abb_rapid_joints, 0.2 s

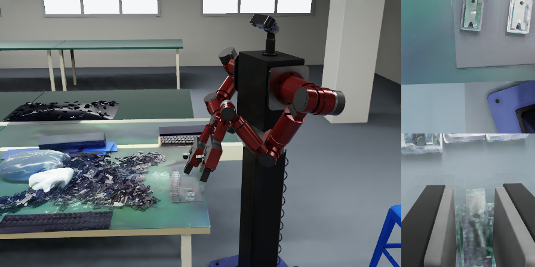R joints 149 -127 -6 40 37 -85 -77, 396 -14 25, 42 -15 -89, -33 -94 0, 15. L joints -100 -119 128 -117 27 121 -5, 410 237 118, 32 -11 -94, -31 -95 0, 70. Camera 953 1674 855, -33 -88 -34, -94 35 0
T_ROB_R: MoveAbsJ [149.3,-126.9,-5.5,39.5,37.3,-85.3,-77.4], vmax, fine, tool0;
T_ROB_R: g_MoveTo 14.5;
T_ROB_L: MoveAbsJ [-100.0,-119.2,128.1,-116.8,27.5,120.9,-4.8], vmax, fine, tool0;
T_ROB_L: g_MoveTo 69.5;

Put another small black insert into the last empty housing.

T_ROB_R: MoveAbsJ [150.4,-126.8,-4.1,41.4,37.4,-87.3,-77.2], vmax, fine, tool0;
T_ROB_R: g_MoveTo 17.9;
T_ROB_L: g_MoveTo 70.2;
